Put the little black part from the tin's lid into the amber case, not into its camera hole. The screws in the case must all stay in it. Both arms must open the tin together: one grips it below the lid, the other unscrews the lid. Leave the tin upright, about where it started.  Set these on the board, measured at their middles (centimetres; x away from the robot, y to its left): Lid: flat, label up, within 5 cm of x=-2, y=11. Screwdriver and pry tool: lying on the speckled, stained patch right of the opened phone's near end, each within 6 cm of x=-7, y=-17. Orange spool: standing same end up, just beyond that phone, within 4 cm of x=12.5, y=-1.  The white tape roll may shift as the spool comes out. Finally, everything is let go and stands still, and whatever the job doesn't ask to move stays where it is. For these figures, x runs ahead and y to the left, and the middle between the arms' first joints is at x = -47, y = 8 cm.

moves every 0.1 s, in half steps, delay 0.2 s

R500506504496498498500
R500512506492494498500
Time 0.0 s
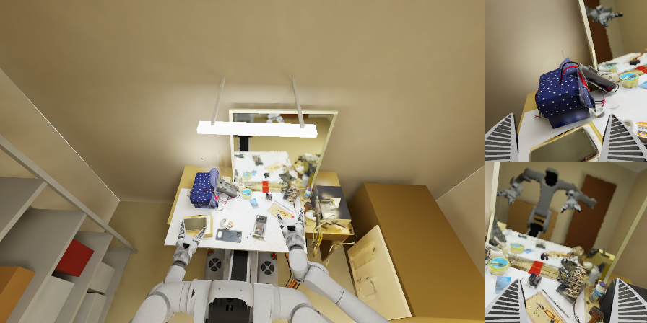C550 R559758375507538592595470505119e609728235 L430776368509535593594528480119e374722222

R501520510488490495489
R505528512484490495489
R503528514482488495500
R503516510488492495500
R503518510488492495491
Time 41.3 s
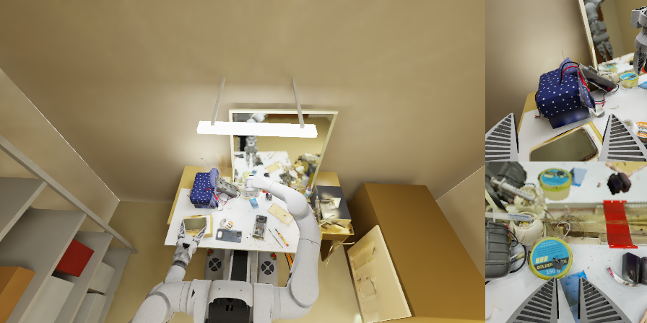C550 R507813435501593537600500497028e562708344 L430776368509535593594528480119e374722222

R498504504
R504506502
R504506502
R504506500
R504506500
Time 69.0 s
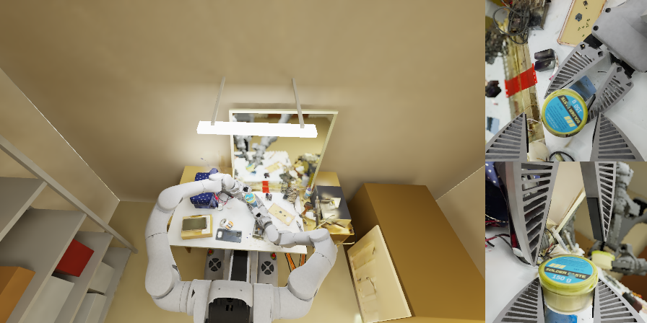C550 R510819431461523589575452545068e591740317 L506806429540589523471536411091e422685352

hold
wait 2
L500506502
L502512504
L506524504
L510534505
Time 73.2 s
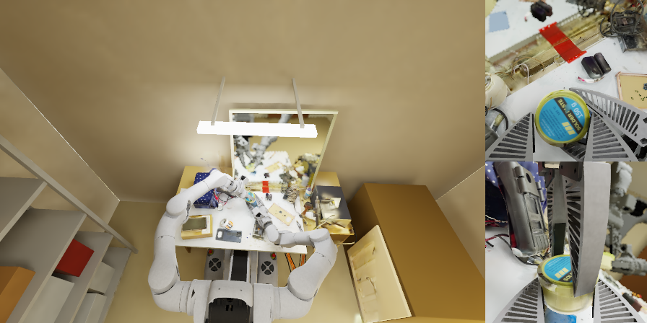C550 R510819431461523589575452545068e591740317 L508813430542588522578478441074e425702353

L496496498492482495490
L494492498496490496490
L490482495
L488474493
L490476495
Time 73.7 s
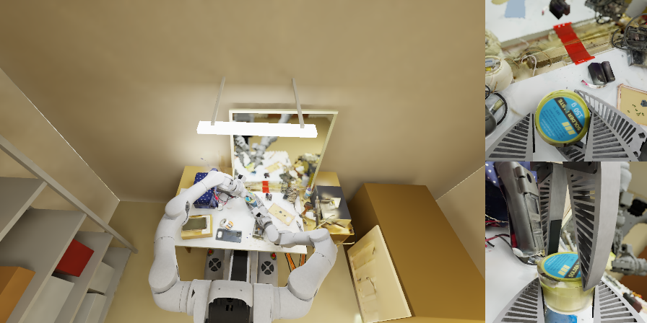C550 R510819431461523589575452545068e591740317 L507811429542588523584472454074e422704353

L492480495
L494488494
L498494496
L500496496
L500498496
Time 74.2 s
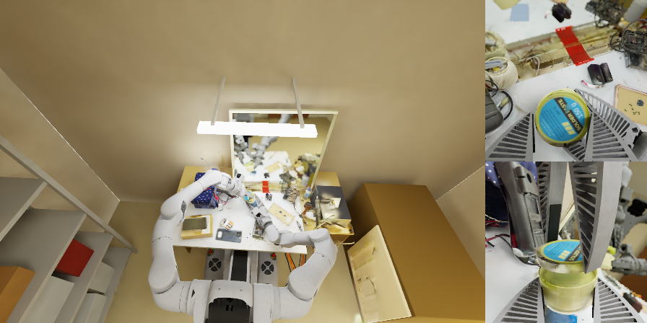C550 R510819431461523589575452545068e591740317 L505808429542588523584472454074e418703353

L500498496
L500498496
L500498496
hold
hold
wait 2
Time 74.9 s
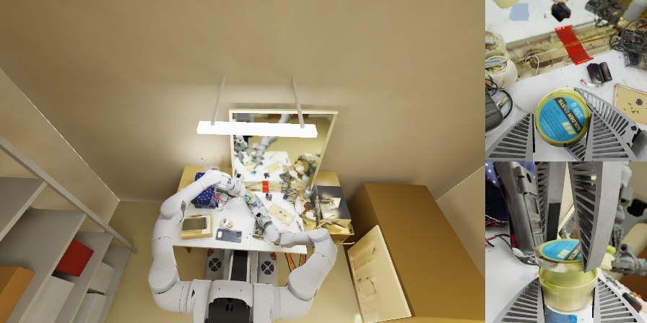C550 R510819431461523589575452545068e591740317 L505807428542588523584472454074e418702353

R500502502498500502490 L492498496500504502490
R498504504496500504490 L484496495500510504490
R498504506496500506490 L474498494500514506490
R496500508496500508490 L470498494500514508490
R496502508496500508490 L468496494502516508490
R496502508496500508490 L467496492502516508490
R498502506496500504490 L478498495502510504490
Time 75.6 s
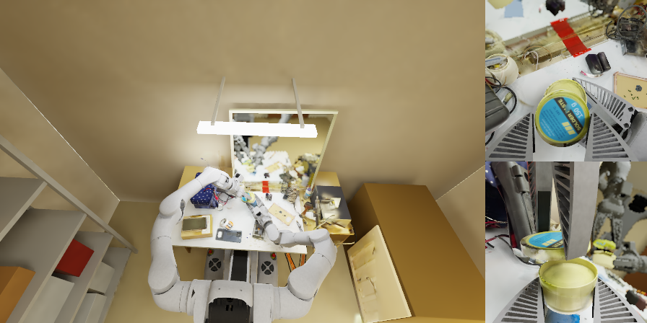C550 R509820432460524588577457547068e591741316 L500806426541589518579475445074e418699353

R498502506496500506490 L480500495502512506490
R497500510496500508490 L473502490502518508490e506470500
R497502510495502510490 L473498486502520508490e508464500
R496502508495500508490 L482486503504516506490
R495504508495500510490 L490494497504520508490
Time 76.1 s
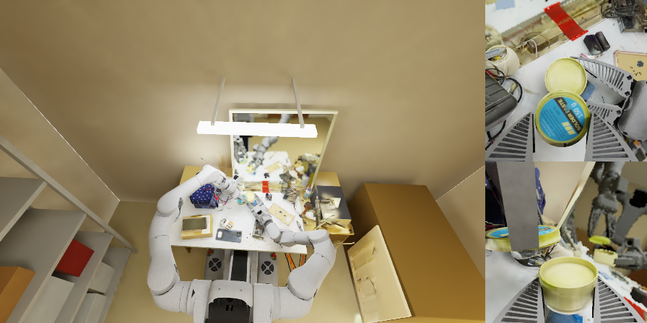C550 R509821434459525588580463548068e590742316 L494807422538592512572479434074e418694352

R497504514495500512490 L491506483503526512490
R495504510495500510490 L495508480503522510490
R497504510495500510490 L501506480502522508490
R493504510495500512490 L501512478503526510490
R497504510495500510490 L505508484504524508490
